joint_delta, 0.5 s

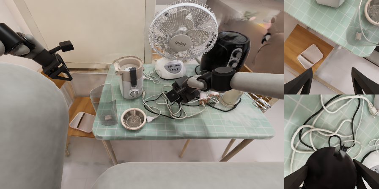R joints -51 53 -68 -108 -26 13 -46, 523 -117 149, 34 21 -92, 76 52 40, 56. L joints -35 72 -23 -97 20 32 -70, 543 374 259, 23 -38 -90, -85 -53 1, 57. Torso joints 696. Base. Camera 63 59 632, 70 0 -72, -1 -100 0

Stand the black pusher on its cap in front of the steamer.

R532586544456683536528460 L500500500500500500500501 B500500500
